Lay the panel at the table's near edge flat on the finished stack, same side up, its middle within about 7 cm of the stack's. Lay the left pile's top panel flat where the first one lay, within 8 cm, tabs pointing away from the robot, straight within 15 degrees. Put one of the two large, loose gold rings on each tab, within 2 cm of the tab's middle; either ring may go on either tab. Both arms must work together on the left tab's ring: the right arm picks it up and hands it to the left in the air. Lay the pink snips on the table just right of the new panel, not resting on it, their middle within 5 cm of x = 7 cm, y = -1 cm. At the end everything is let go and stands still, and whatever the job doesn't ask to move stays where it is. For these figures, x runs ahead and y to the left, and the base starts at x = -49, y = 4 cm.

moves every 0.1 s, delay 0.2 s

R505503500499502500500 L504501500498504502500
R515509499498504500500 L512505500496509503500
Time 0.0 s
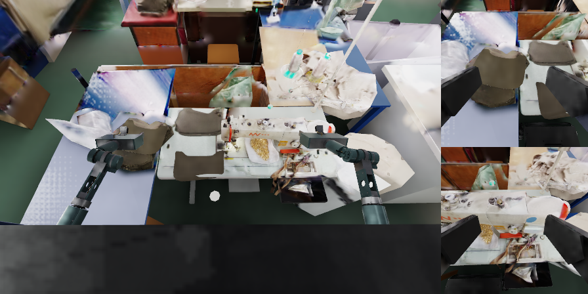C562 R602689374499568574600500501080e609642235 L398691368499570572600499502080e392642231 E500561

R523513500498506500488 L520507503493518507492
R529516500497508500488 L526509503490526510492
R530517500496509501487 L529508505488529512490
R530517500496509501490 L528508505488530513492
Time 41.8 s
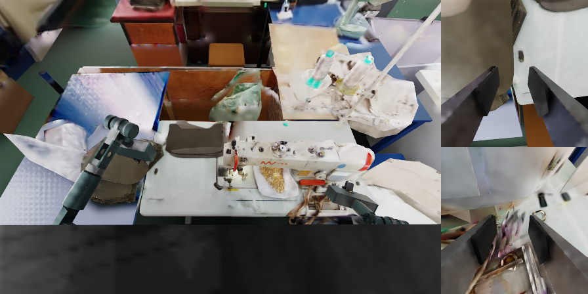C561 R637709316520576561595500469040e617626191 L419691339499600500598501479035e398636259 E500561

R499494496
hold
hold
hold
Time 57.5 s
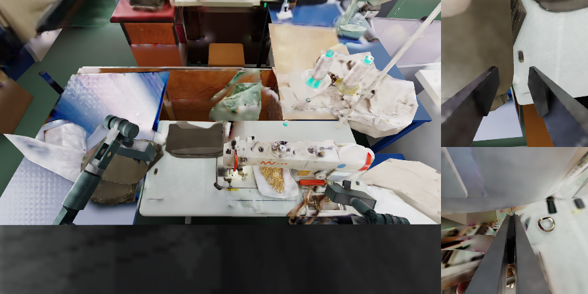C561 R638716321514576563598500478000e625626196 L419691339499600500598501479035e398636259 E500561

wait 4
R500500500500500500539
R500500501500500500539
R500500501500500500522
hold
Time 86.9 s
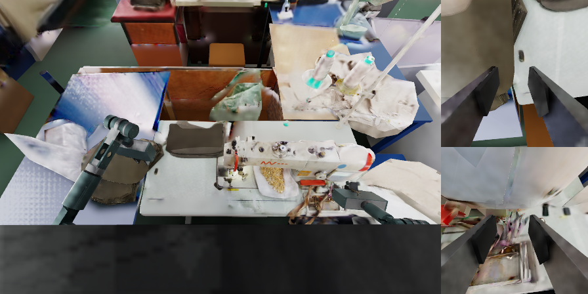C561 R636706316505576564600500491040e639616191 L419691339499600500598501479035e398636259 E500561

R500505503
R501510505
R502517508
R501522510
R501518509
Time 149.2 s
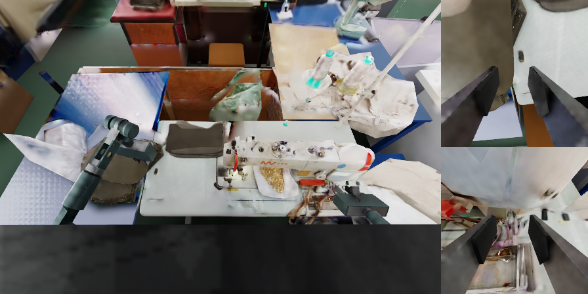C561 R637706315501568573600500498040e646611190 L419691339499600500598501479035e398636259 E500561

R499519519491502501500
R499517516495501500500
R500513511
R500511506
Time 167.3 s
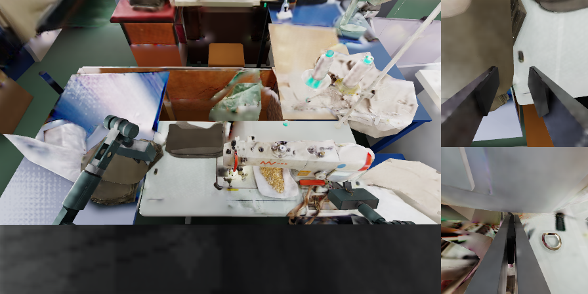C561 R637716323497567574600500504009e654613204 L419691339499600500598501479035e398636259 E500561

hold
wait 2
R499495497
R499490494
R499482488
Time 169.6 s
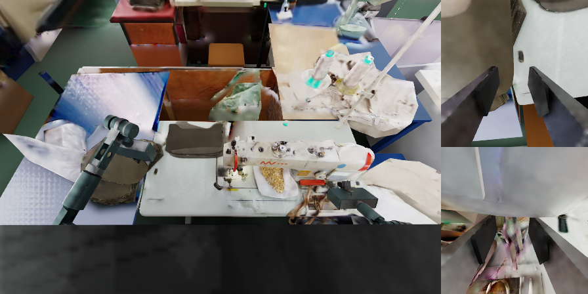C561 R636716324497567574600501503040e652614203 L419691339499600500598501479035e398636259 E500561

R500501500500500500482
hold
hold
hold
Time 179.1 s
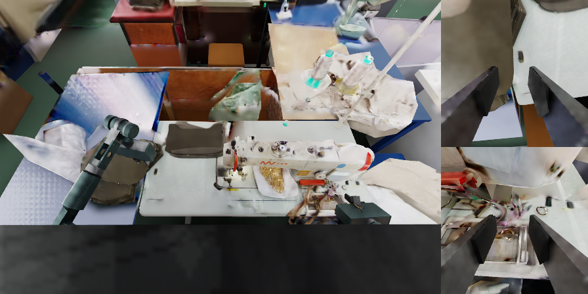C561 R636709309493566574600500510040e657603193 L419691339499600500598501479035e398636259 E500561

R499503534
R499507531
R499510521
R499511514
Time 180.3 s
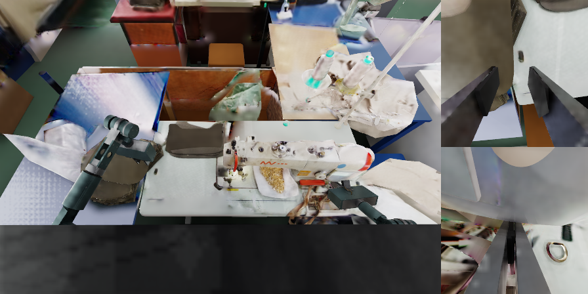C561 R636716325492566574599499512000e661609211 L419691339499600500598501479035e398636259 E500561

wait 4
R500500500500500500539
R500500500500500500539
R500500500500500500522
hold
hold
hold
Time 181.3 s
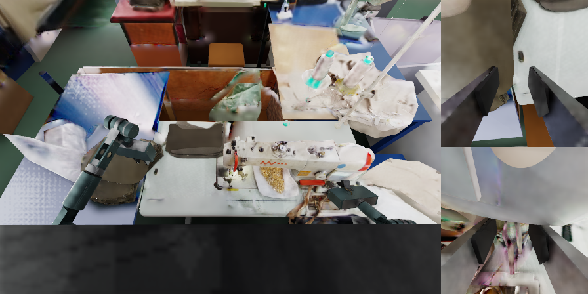C561 R636716325492566574599499512040e661609210 L419691339499600500598501479035e398636259 E500561

R500499495
R499497489
R499494475
R500490464
R501489460
R501488463
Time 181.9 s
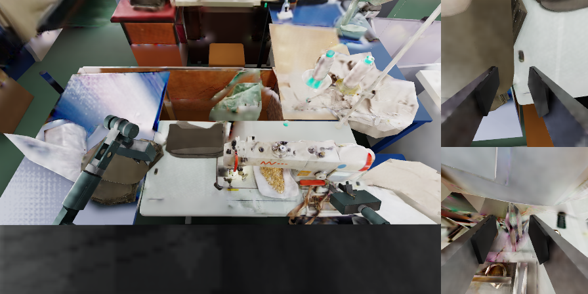C561 R636714316492567574599500511040e661605204 L419691339499600500598501479035e398636259 E500561

R501484481499500501500
R502481497
R502486517
R501495529
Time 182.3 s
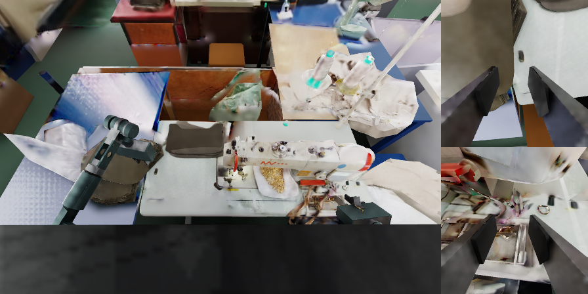C561 R637707308491567574599501511040e662600196 L419691339499600500598501479035e398636259 E500561

R500497527
R500498519
R500500509
R500500503
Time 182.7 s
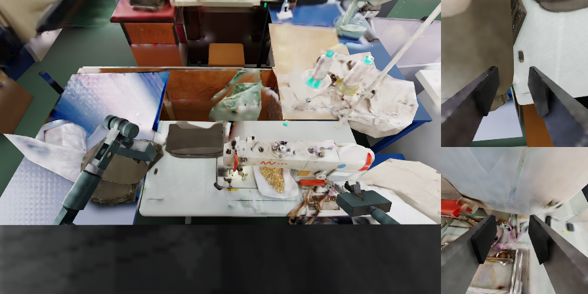C561 R636705317491567574599501511040e662602199 L419691339499600500598501479035e398636259 E500561

hold
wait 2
R500505503500502500500
R500510507500505500500
R500516512500506500500
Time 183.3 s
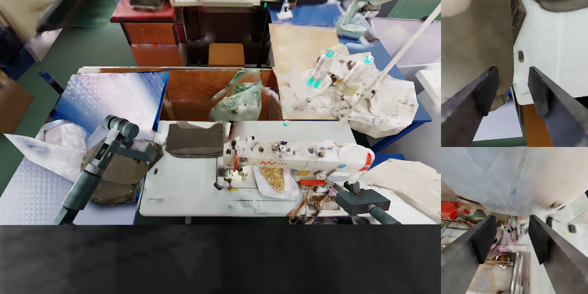C561 R636705318492567574599501511040e660604199 L419691339499600500598501479035e398636259 E500561

R499521514501506500500
R499517513501503500500
R499511510
R500509507
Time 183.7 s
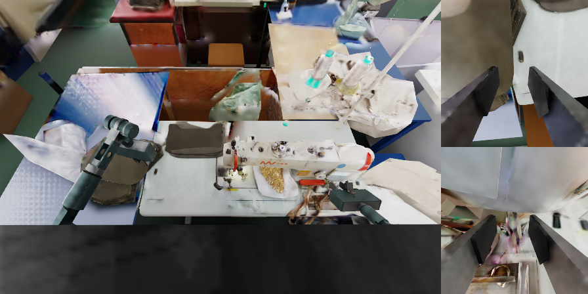C561 R636713322497567574600501504040e651613200 L419691339499600500598501479035e398636259 E500561

R499507505
R499503503500500500461
R500501501500500500461
R500500500500500500482
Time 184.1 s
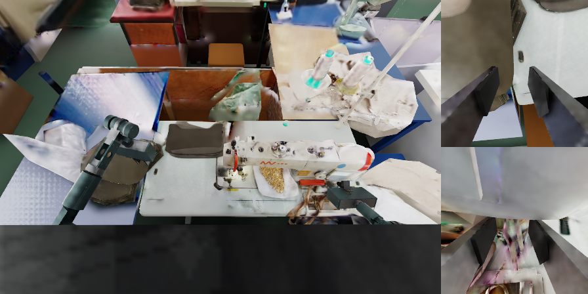C561 R636716325497566575600500504029e651615203 L419691339499600500598501479035e398636259 E500561

hold
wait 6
R500500501500500500539
R500500501500500500539
R500500500500500500522
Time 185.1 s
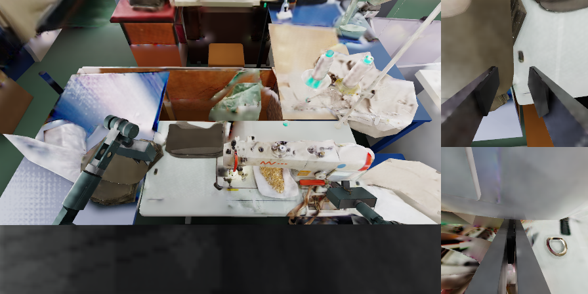C561 R636716325497566575600500503018e651615204 L419691339499600500598501479035e398636259 E500561

hold
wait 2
R500496497
R500491494
R500481488500501501500
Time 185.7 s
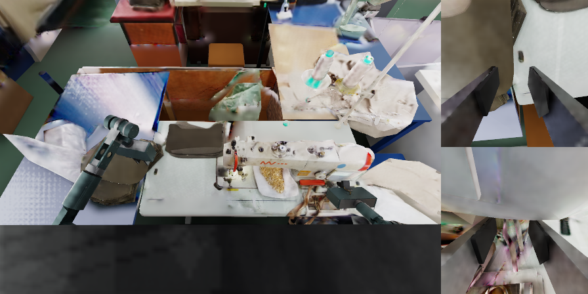C561 R636716325497566575600500503040e651614203 L419691339499600500598501479035e398636259 E500561

R500474483
R500479485
R501485490
R500493495
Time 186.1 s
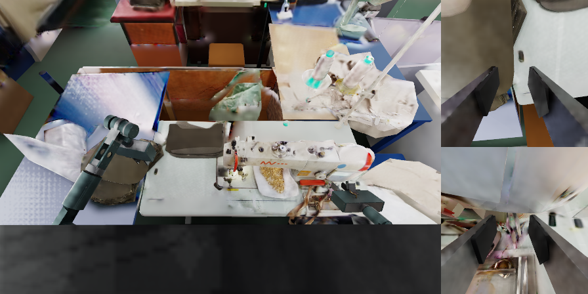C561 R636707319498567575600501502040e650611195 L419691339499600500598501479035e398636259 E500561

R500499498
hold
hold
R500505504
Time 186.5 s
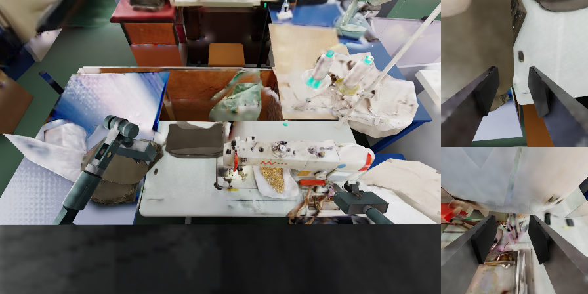C561 R636706317498567574600501502040e649610193 L419691339499600500598501479035e398636259 E500561

R500510508
R499516513499500499500
R499521516e495516519
R500500500
R500500500500500500500
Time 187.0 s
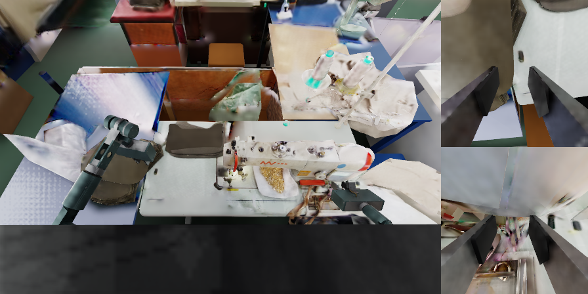C561 R635708319497567574600501503040e649612195 L419691339499600500598501479035e398636259 E500561

R499496498
R500499497
hold
hold
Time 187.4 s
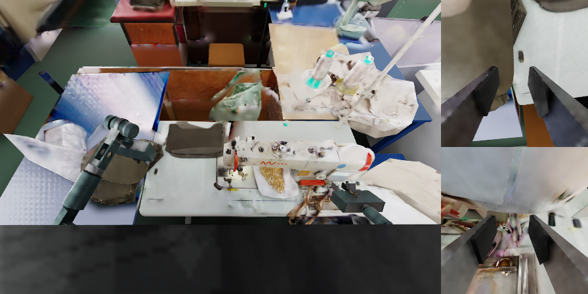C561 R636709319497567574600501502040e649611194 L419691339499600500598501479035e398636259 E500561

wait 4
R500497499
R501494497
R501494496
R501494496
R500496498
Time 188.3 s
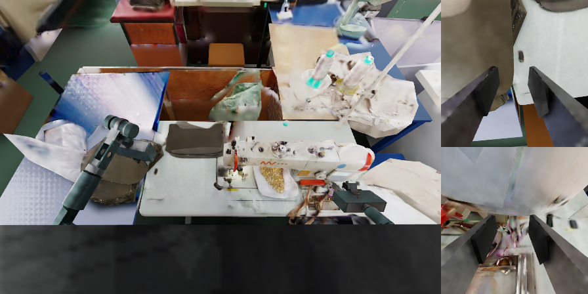C561 R636706319498567574600501502040e649611193 L419691339499600500598501479035e398636259 E500561

Re495502496
Re495502498
hold
hold
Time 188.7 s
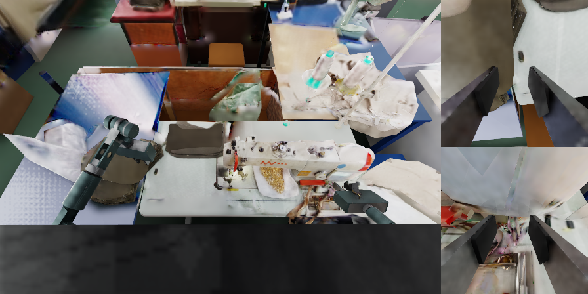C561 R636705318497567575600501503040e649610192 L419691339499600500598501479035e398636259 E500561

hold
R500500492e497498493
R500500485e498493489
R500503473
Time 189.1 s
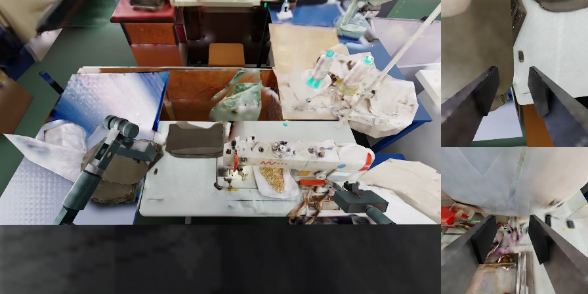C561 R636705318497567575600501503040e648610191 L419691339499600500598501479035e398636259 E500561

R500505465500499499500
R501512481499494499500
R500518499499490499500
R500511520500493499500
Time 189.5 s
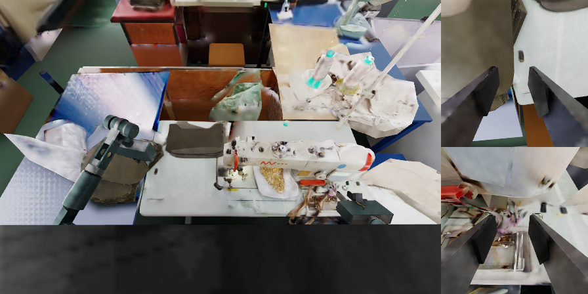C561 R635708306495567574600502505040e653604190 L420691340499600500598501479035e398636259 E500561

R500504532e501515521
R500503535e493519517
R500505533e493519519
R499510523e495515517
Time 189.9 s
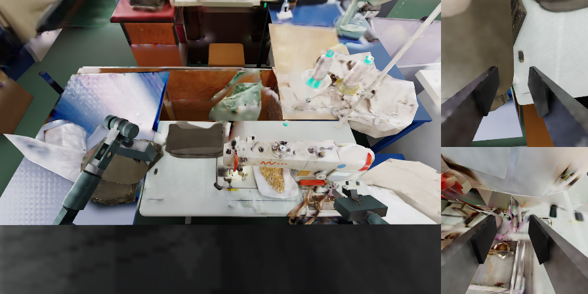C561 R636710318492566574599500511040e662604202 L419691339499600500598501479035e398636259 E500561

R498512515e496511515
R499511509
R499508506e497506507
R500504503500500499461e497504502
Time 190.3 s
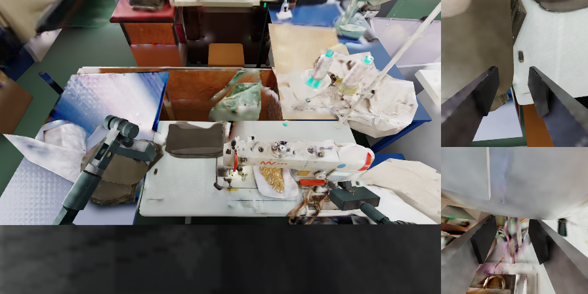C561 R636715324492566574599500511040e661608209 L419691339499600500598501479035e398636259 E500561

R500500502500500500461
R499500500500500500481
R498501499
hold
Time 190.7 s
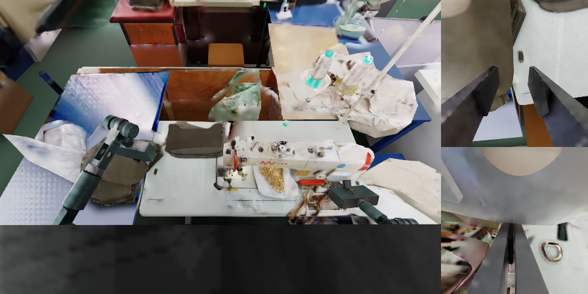C561 R637716326493566575599499510000e661609211 L419691339499600500598501479035e398636259 E500561

hold
hold
hold
hold
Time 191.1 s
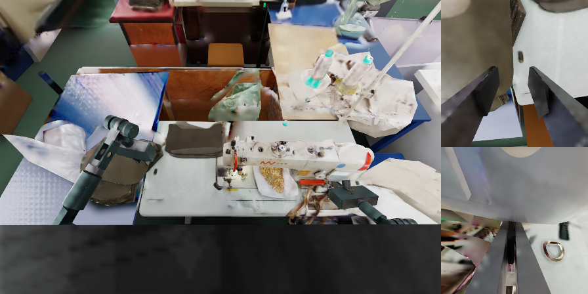C561 R637716326492566575599499511000e660609211 L419691339499600500598501479035e398636259 E500561

hold
R500500500500500500539
R500500500500500500539
R500500501500500500522
hold
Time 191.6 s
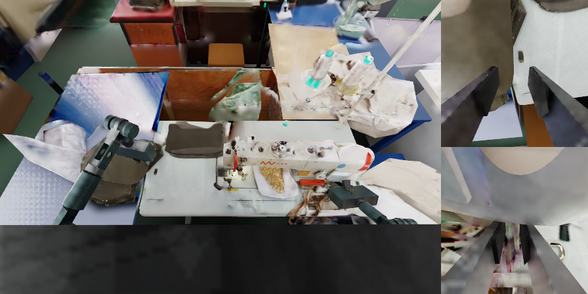C561 R637716326493566575599499511040e660609210 L419691339499600500598501479035e398636259 E500561

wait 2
R499497492
R500495484
R500491467
R500487454
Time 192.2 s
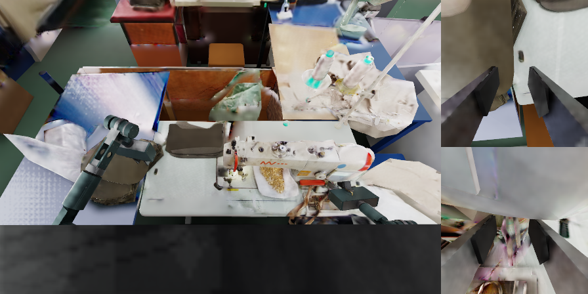C561 R636716323492567574599499511040e660608208 L419691339499600500598501479035e398636259 E500561

R501483460
R503479474499500501500
R502482504
R501489527
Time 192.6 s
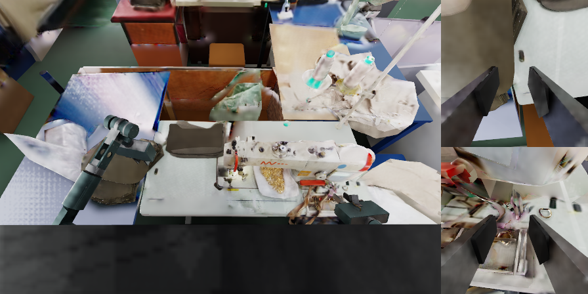C561 R636710307492567574599500511040e660601196 L419691339499600500598501479035e398636259 E500561

R501494530
R500497524
R500499513
R500500504
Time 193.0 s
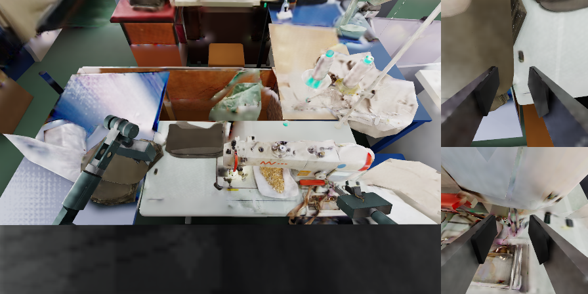C561 R636705317491566574599501511040e662601198 L419691339499600500598501479035e398636259 E500561

hold
hold
hold
hold
